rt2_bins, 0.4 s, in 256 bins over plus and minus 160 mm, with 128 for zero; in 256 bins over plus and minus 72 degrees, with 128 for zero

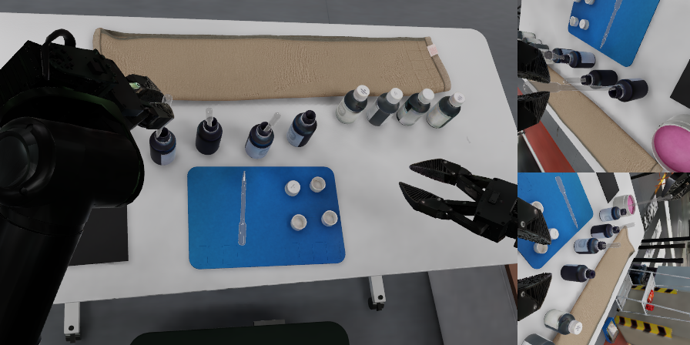R 403 -196 183, 57 67 -47, 76 -64 0, 36. L 499 209 245, 39 -51 -77, 86 51 10, 11. Camera 147 209 855, 36 -20 -91, -8 -98 18

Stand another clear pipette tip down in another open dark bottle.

0 128 128 128 128 128 128 157 139 131 124 120 133 136 255
